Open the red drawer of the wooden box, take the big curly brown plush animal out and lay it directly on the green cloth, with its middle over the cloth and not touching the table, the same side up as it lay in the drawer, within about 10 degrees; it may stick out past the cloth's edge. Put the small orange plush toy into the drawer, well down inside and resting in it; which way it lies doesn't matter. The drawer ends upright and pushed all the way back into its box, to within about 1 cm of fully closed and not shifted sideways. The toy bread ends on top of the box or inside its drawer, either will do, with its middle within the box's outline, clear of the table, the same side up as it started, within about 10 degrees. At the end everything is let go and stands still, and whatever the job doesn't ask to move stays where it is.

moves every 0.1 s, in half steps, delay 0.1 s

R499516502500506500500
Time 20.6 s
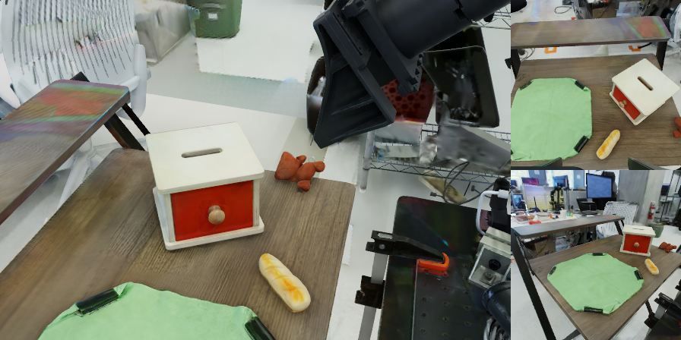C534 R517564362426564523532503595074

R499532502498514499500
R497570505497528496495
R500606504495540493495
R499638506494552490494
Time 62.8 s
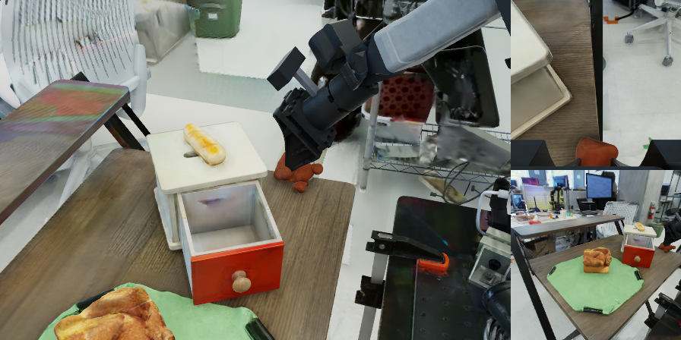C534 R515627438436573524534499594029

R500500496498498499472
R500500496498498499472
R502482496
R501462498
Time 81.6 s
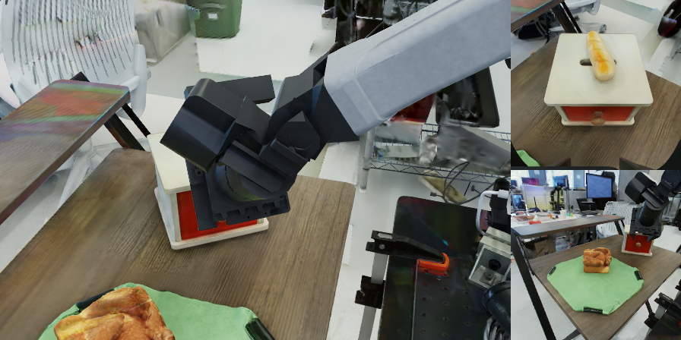C534 R492607381474562574595500532055

done
